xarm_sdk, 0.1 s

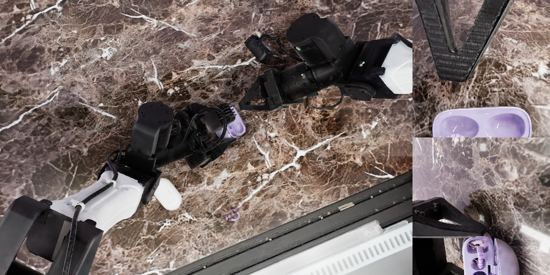R 280 -54 56, 11 79 -61, 2 -61 -79, 10. L 263 1 21, 9 -87 -49, -100 -9 -2, 65. Camera 124 88 753, 17 -7 -98, -38 -93 0
right.set_servo_cartesian([280.0, -54.3, 55.5, -127.5, -4.8, -4.3])
right.set_gripper_position(87)
left.set_servo_cartesian([262.8, 1.4, 20.8, -177.6, -60.4, -87.2])
left.set_gripper_position(578)

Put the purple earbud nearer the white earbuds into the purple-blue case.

right.set_servo_cartesian([279.3, -62.8, 61.7, -126.3, -0.1, -5.0])
right.set_gripper_position(205)
left.set_servo_cartesian([262.6, 1.4, 20.8, -177.4, -60.3, -87.3])
left.set_gripper_position(735)
